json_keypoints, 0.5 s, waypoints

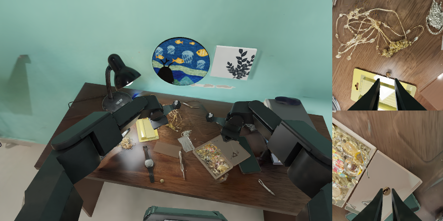R 562 -208 46, 1 4 -100, 94 -33 0, 13. L 614 73 51, 30 -14 -94, -85 -48 -21, 21. Camera 35 25 811, 65 2 -76, 7 -100 3
{"right": {"points": [560.4, -212.6, 165.9, 546.1, -202.6, 46.0, 577.1, -213.5, 45.9]}, "left": {"points": [577.9, 89.7, 163.9, 596.7, 63.2, 46.6, 632.2, 83.0, 55.1]}}

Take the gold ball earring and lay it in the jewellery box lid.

{"right": {"points": [557.7, -213.8, 147.3, 545.7, -208.3, 27.3, 571.4, -218.0, 27.4]}, "left": {"points": [584.4, 90.2, 152.7, 598.9, 64.9, 34.5, 634.3, 85.0, 41.8]}}
